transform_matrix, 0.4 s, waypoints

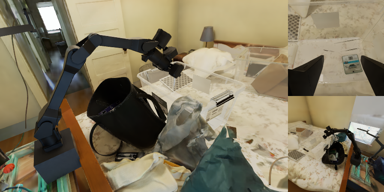R 609 -40 350, 73 -5 -68, -7 -100 0, 60. Camera 122 -563 653, 42 74 -52, 85 -53 -7
matrix: 0.682 -0.066 0.728 0.609 -0.046 -0.998 -0.048 -0.040 0.730 0.000 -0.684 0.350; gripper: 0.060

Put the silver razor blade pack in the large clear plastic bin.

done
